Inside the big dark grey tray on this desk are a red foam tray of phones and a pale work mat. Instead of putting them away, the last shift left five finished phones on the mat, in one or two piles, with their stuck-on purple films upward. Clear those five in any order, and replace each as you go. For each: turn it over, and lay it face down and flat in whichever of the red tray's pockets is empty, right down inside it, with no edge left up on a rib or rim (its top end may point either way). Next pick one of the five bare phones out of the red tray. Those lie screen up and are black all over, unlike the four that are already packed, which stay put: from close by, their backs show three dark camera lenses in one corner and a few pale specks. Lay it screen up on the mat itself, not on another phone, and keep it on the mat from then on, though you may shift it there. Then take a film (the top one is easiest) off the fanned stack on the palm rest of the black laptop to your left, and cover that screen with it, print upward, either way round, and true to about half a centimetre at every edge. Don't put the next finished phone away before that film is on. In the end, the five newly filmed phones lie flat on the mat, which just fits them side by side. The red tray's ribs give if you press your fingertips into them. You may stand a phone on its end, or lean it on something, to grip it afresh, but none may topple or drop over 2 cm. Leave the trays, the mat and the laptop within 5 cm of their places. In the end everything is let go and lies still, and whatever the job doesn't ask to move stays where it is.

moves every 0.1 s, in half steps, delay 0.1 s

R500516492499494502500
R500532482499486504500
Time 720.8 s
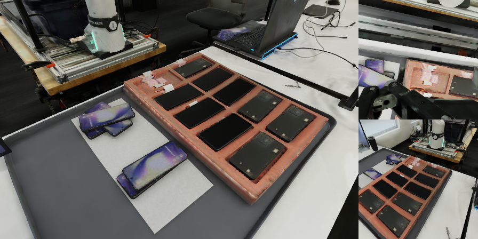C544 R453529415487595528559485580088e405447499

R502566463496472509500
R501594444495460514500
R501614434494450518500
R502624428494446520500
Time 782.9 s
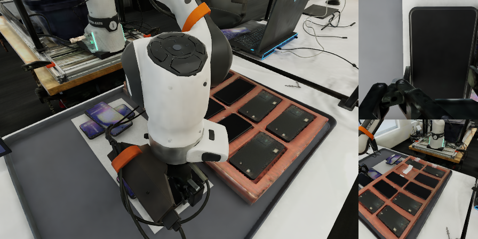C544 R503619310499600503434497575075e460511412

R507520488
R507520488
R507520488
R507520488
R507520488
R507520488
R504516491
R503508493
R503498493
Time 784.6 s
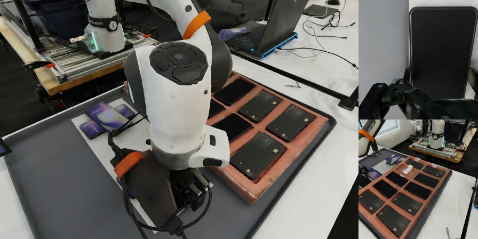C544 R504621309500600502434498575076e460514412

R498498500500500500506
R498500500500500500506
hold
hold
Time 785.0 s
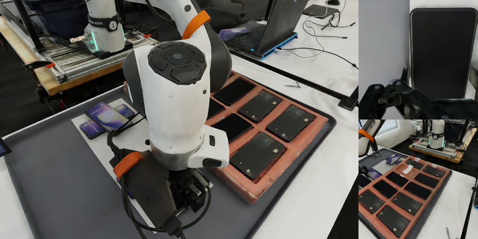C544 R504621309500600502434499575081e460514412

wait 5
R499484502
R499468502
R500430510
R503396520
R511384563503502503500
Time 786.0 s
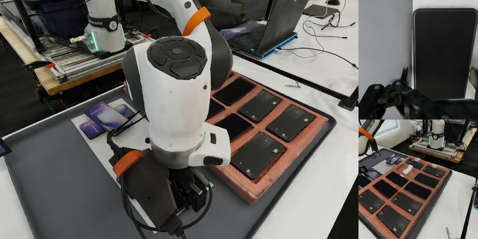C544 R505616307501600500434501575081e460509413

R515388607505504505500
R522418653505506505500
R523448677505510505500
R520472692503512505500
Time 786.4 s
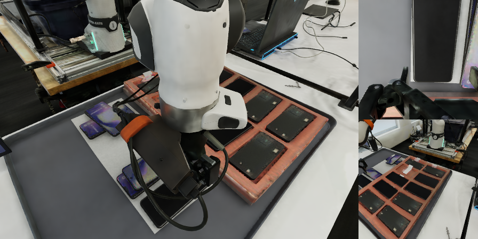C544 R511603319502600500434501575081e461494419

R514482698503512505500
R509484695501514506500
R506480692501514504500
R505478686499514504500
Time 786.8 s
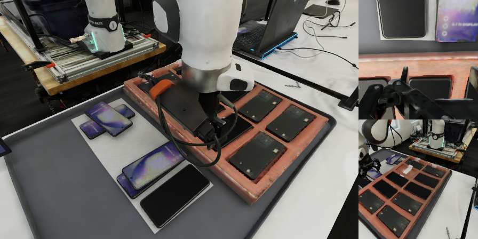C544 R519603343501600502437499577081e464479430

R506476682499514504500
R507476679499514504500
R508476675499514504500
R508476673499512502500
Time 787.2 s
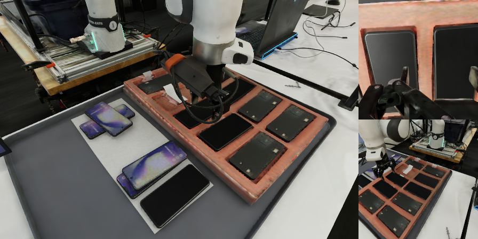C544 R525603368501600503440498580081e464469441

R509476668497512503500
R508476667497514503500
R508478665497514503500
R509478662497514503500
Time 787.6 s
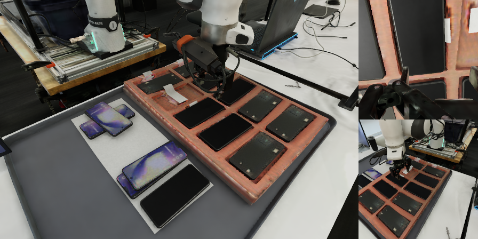C544 R532602394500600503443498582081e464461453

R509478660496514501500
R510478658496514501500
R510478656496514501500
R511480653496514501500
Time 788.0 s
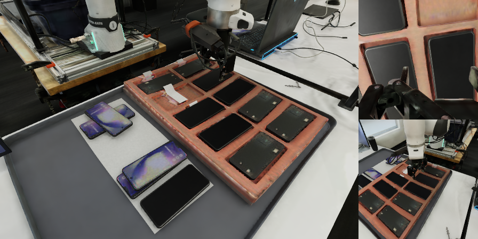C544 R537601415500600502446498584081e463457461

R513480651496512501500
R512480649496512501500
R514480647496514501500
R514482647496514501500
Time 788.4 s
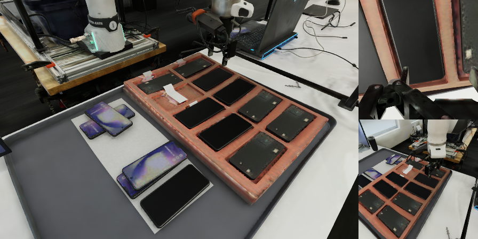C544 R544600442500600502450498587081e463455469

R515482644496514501500
R517484642496514501500
R518484639496514501500
R522484639496514501500
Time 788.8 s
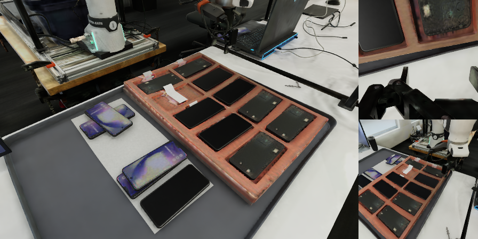C544 R549600462500600502453498588081e464454475

R528484635496514501500
R537484633496514501500
R547486631496514501500
R552492627497514503500
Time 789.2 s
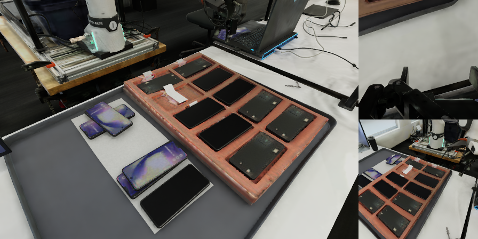C544 R555597485502600502457499590081e466455481

R556496626495514505500
R562500623496514507500
R568502624496512507500
R573502620496512507500
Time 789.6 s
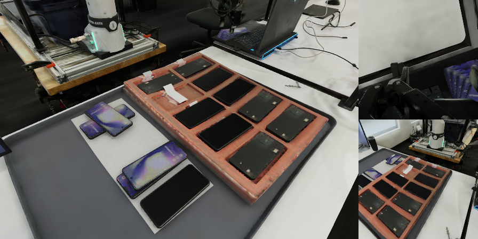C544 R564596506503600502460499592081e471458486

R575504620496514507500
R576504616493514506500
R576504612493514506500
R568504595493512506500
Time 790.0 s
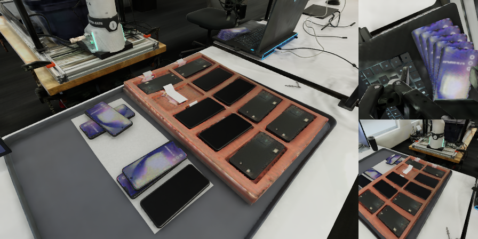C544 R575596526503600503464498593081e479464492

R560504580493510506500
R545506553493510506500
R534504533493508506500
R521504511493508506500
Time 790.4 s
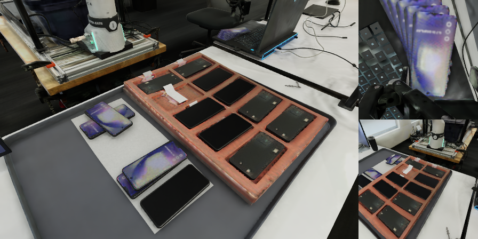C544 R582596538502600504466497594081e484470497

R510502500491506504500
R503500493491506504500
R498500490491506504500e504504499
R496498491493506504500e502502500
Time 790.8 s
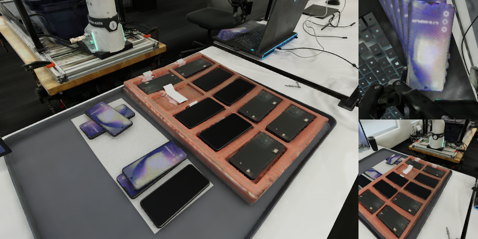C544 R584596539502600503466498594081e486472498

R494498491493506504500
R496498493495504503500
R497500495
hold
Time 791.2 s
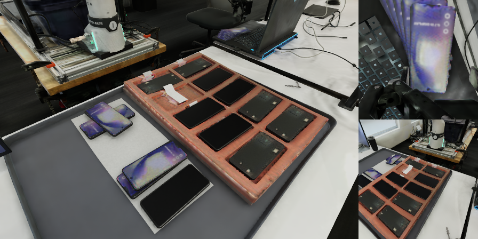C544 R584596538500600500468500595081e486473498

hold
hold
hold
hold
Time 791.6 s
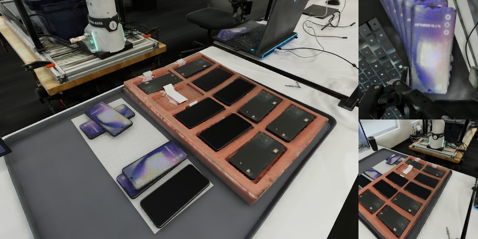C544 R583597538500600499469501595081e487474498

hold
R506512501
R515524501500502500500
R519540502
R521550501
R521550501500502500500
R519538502
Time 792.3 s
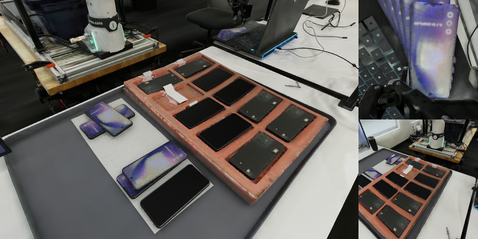C544 R584602538498600499469500595081e489476499

R519532502
R516524500
R514522499
R512518499
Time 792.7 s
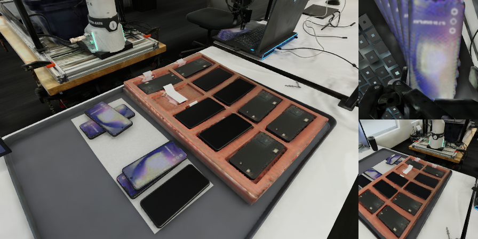C544 R585606539497600499470500595081e492480499

R512518499
R512518499501502494500
R512518499501502494500
R512518499501500494500
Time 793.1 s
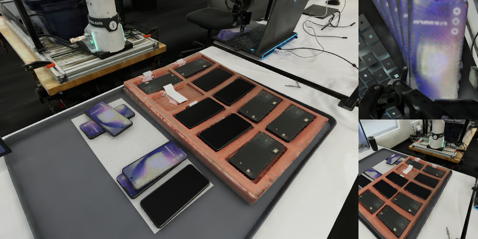C544 R585609539497600499470500595081e492481499

R510514500
R513510501
R513506501
R513502501
